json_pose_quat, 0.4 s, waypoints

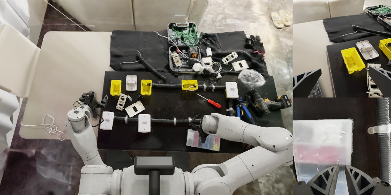R 269 -321 51, -1 0 -100, 99 -15 -1, 10. L 462 311 183, 77 -22 -60, -26 -96 1, 90. Camera 57 28 1248, 35 0 -94, 2 -100 1
{"right": {"position": [0.269, -0.321, 0.051], "rotation": [0.002, -0.760, -0.650, 0.004], "gripper": 0.010}, "left": {"position": [0.462, 0.311, 0.183], "rotation": [0.062, 0.887, -0.118, 0.442], "gripper": 0.090}}

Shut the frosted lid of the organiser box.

{"right": {"position": [0.271, -0.321, 0.040], "rotation": [0.001, -0.760, -0.650, 0.001]}}
